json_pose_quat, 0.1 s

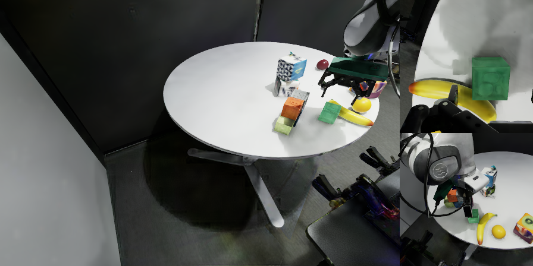R 455 -105 93, 0 -1 -100, 89 45 -1, 88. Camera 142 548 542, 66 -25 -71, -43 -90 -8
{"arm": {"position": [0.455, -0.105, 0.093], "rotation": [0.003, 0.524, 0.852, -0.007], "gripper": 0.088}}

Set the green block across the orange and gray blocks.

{"arm": {"position": [0.457, -0.107, 0.093], "rotation": [0.002, 0.521, 0.854, -0.003]}}
